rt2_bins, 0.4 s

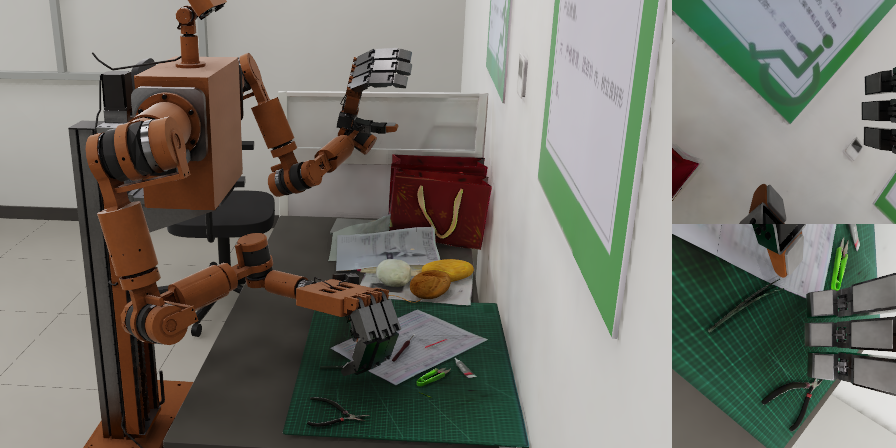R 431 -314 42, 3 1 -100, -9 100 1, 38, tips -134 -54 130, -137 -97 129, -115 -126 127, -92 -150 114. L 460 401 409, 93 2 -38, 38 -2 92, 121, tips -131 38 143, -217 178 106, -191 209 105, -162 233 93. Camera 517 -1776 866, -10 93 -34, 99 10 0

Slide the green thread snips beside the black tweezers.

0 144 127 129 126 128 142 151 128 129 129 120 121 130 120 121 130 120 121 130 128 128 128 128 128 128 0 128 128 128 128 128 128 128 128 128 128 128 128
